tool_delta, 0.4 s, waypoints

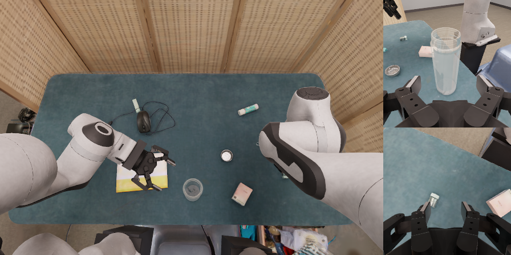R 345 733 149, 17 92 -35, -90 0 -44, 48. L -83 721 109, 78 48 -40, -46 -1 -89, 85. Camera 883, 0 93 37, 100 0 0

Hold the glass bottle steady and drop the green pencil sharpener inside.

R479455567477519545499 L494494531496517503500
